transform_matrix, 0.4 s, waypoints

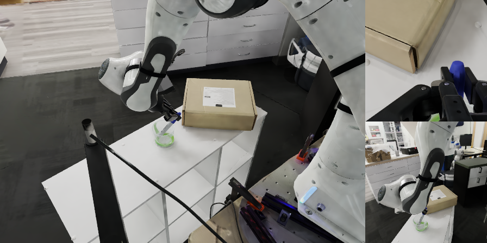R 523 90 114, -17 -64 -75, -96 27 -1, 17. Camera -82 502 769, 59 -43 -68, -59 -81 0
matrix: -0.206 -0.964 -0.169 0.523 -0.719 0.267 -0.641 0.090 0.663 -0.011 -0.748 0.114; gripper: 0.017

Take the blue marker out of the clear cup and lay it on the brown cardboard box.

matrix: -0.456 -0.874 -0.171 0.514 -0.746 0.480 -0.462 0.004 0.485 -0.083 -0.870 0.187; gripper: 0.000
